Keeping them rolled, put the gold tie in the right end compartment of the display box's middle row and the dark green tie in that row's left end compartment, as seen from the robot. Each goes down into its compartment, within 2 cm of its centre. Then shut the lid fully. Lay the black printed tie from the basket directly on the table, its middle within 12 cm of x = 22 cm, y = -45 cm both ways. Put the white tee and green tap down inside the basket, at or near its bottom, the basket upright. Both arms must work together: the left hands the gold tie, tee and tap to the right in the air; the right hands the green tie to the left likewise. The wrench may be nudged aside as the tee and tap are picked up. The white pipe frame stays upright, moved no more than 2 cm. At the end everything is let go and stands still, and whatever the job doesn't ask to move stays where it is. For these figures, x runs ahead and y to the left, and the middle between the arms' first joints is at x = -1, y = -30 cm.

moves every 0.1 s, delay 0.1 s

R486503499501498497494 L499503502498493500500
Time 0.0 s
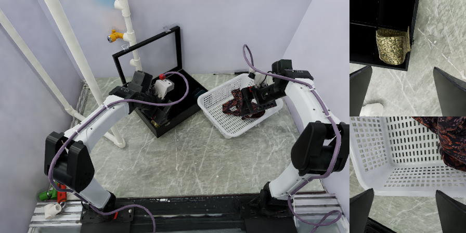C554 R576670378462586534589523541089 L481668377545578544571498430088

R472505498501496494494 L499506504496485500500
R459507498502494492489 L498508506494478500500
R454504501505495491493 L499510507493474500500
R457501504507497491489 L499509509494472500494
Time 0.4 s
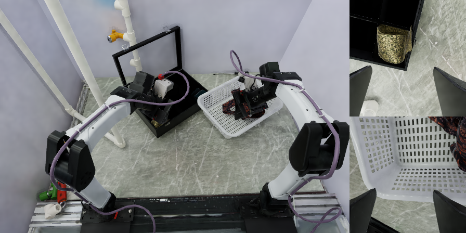C554 R567673376465589529587519546079 L480670377540580546578497438088

R460500506508498490494 L498505511494471500494
R461498507509498491490 L498501513496471500494
R461500508509498491494 L498499514496470499500
R466505508508499492491 L498500512496470499500
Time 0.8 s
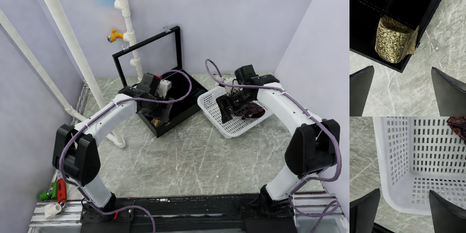C554 R554675374471591529584510554068 L480675378527584547591494459083

R471511509507500493495 L497501511495470500500
R481518510505502495500 L497502511495470500500
R488523510504503497500 L497502510495470500500
R495523510504503498500 L496503509495470500494
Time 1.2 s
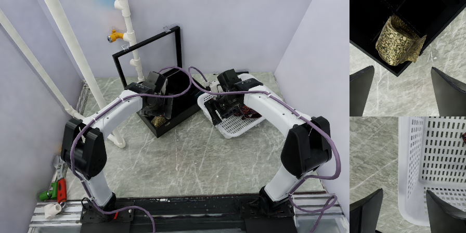C554 R545679374476592531582502557062 L480677381515587547598492483082

R496520510504503500500 L496503508495470501494
R495513510505502501500 L496503508495470501494
R494509511505501501500 L496504508495470501500
R494504510505501501500 L495504506495470502500
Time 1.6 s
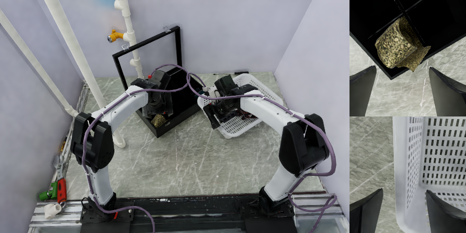C554 R545686374478593531583501556062 L480680384503590543599492509076

R494502509504501501500 L494504506495470502500
R495501507504501501493 L494504505495470503495
R495500506503501501493 L494504505494470503495
R495500506503501501466 L493505504494470503495
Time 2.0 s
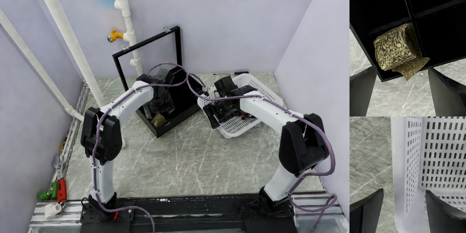C554 R545687375478592532583500556058 L480683386492593537594494535073

R495499506503501501470 L493505503494470503500
R496499506503500501460 L491503499495477503500
R497500504502500500479 L492500498497485503500
R499500503501500500485 L492497497499491504500
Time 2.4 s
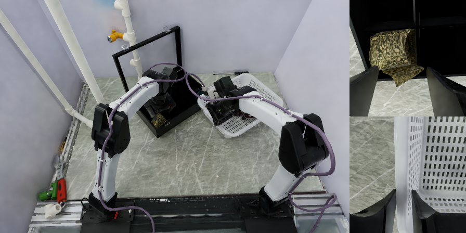C554 R544686376478591534583500555020 L481685387485595528583497555070

R500500502501500500489 L493495499500495503500
R500500502500500500489 L493494501501496503500
R499500502500500500489 L494495502501497503500
L495496502501498503500
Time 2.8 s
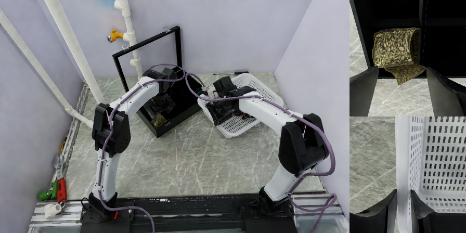C554 R544686376478591534583500555018 L480685386483595527581498559070

L496498502
R500500501 L497501500
R500500501 L498502499
R502500498500498500490
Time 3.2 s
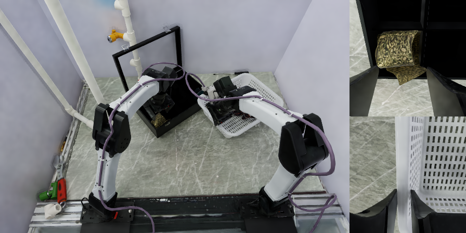C554 R544686376478591534584500555018 L479684387480594527580500560070

R504500496
R507500493500496500490
R510500489500494500490
R512500486500493500490
R513500484500492500490
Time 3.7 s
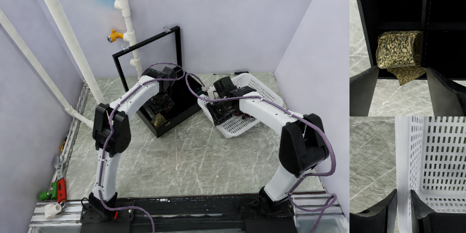C554 R544686376477591535583499556018 L479684387480594527580500560070

R514501483499492500490
R515501482498493499490
R515501481497493499490
R514501481497494499490
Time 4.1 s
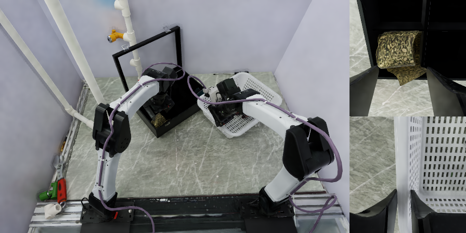C554 R545686375475590536580498560018 L479684387480594527580500560070

R513501481497495499490
R512501481496496499490
R511501483496496499490
R510501484496497499490
